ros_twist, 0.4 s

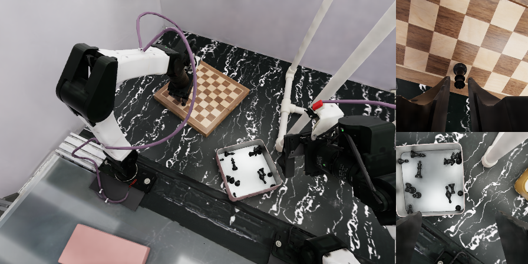R 186 -156 209, 55 43 -71, 61 -79 -1, 92. L 327 254 63, 38 1 -92, 3 -100 1, 22. Camera -120 -10 712, 45 20 -87, 42 -91 1

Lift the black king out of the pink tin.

right_twist: {linear: {x: -0.018, y: 0.114, z: -0.056}, angular: {x: -0.05, y: 0.13, z: 0.07}}
right_gripper: {position: 0.032}
left_twist: {linear: {x: -0.001, y: -0.014, z: 0.093}, angular: {x: -0.08, y: -0.02, z: -0.04}}
left_gripper: {position: 0.022}
